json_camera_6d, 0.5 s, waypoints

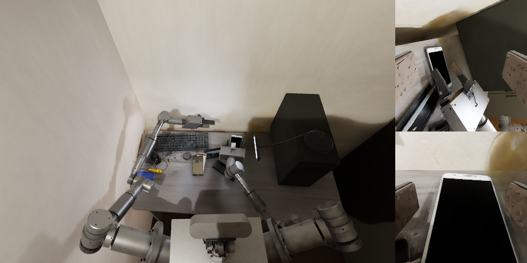R 240 76 1357, 25 -52 82, 97 10 -23, 78. L 76 -44 1275, 94 9 32, 33 -20 -92, 77. Camera 1230, -3 -54 -84
{"right": {"position": [0.240, 0.076, 1.357], "rotation": [-0.040, -0.850, -0.526, 0.968, 0.098, -0.232], "gripper": 0.078}, "left": {"position": [0.076, -0.044, 1.275], "rotation": [0.018, -0.976, 0.218, 0.327, -0.200, -0.924], "gripper": 0.077}}

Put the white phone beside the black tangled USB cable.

{"right": {"position": [0.250, 0.080, 1.366], "rotation": [-0.072, -0.852, -0.519, 0.962, 0.078, -0.263], "gripper": 0.078}, "left": {"position": [0.076, -0.044, 1.275], "rotation": [0.018, -0.976, 0.218, 0.327, -0.201, -0.924], "gripper": 0.078}}
